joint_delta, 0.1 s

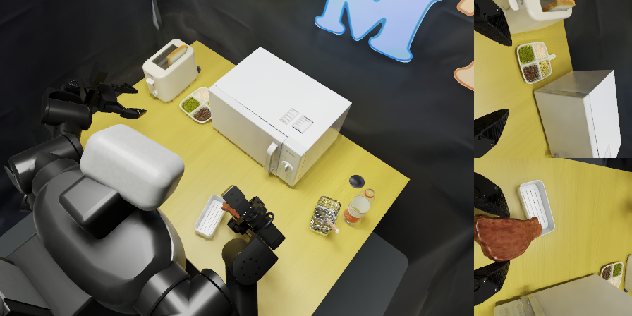R joints 4 -26 26 -145 53 49 88, 318 -70 181, 24 52 -82, 97 -10 22, 66. L joints 13 16 46 -133 -17 55 -80, 375 451 242, 76 -30 -58, -37 -93 -2, 92. Camera 16 -332 1194, 37 34 -86, 67 -74 -1

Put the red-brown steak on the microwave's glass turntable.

R518482408466431519493460
